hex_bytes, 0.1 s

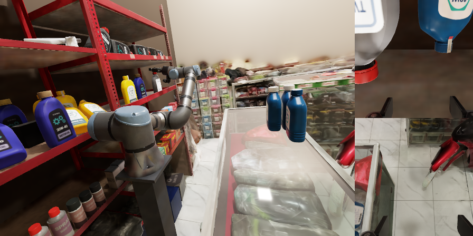R 742 -77 638, 17 88 44, 95 -2 -32, 88. L -212 -52 1440, -89 -25 39, -40 -1 -92, 75. Camera 178, -4 27 96, 99 16 0

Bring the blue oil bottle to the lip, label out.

80080080080080080000081C84481480080080023C
